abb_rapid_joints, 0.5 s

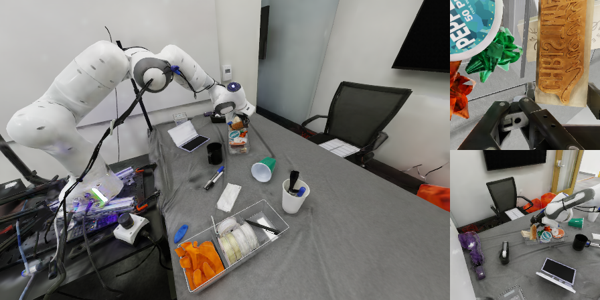R joints -1 58 16 -79 23 164 9, 824 182 91, 44 36 -82, 32 79 52, 54. Camera 292 -648 553, 33 75 -57, 90 -44 -6
MoveAbsJ [-0.5,57.7,15.7,-79.0,22.9,164.2,9.2], vmax, fine, tool0;
g_MoveTo 53.7;

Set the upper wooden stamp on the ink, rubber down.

MoveAbsJ [0.2,45.4,13.8,-84.9,22.1,158.4,13.9], vmax, fine, tool0;
g_MoveTo 13.6;
